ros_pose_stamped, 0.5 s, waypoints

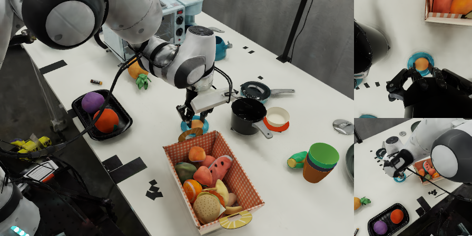R 598 -89 33, -1 -1 -100, -94 33 1, 46. Camera 56 -538 770, 50 49 -71, 70 -71 0
pose: {position: {x: 0.5983, y: -0.0886, z: 0.0333}, orientation: {x: 0.579, y: -0.815, z: 0.001, w: 0.009}}
gripper: {position: 0.0456}

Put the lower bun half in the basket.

pose: {position: {x: 0.5420, y: -0.1358, z: 0.1748}, orientation: {x: 0.573, y: -0.820, z: 0.000, w: 0.000}}
gripper: {position: 0.0051}
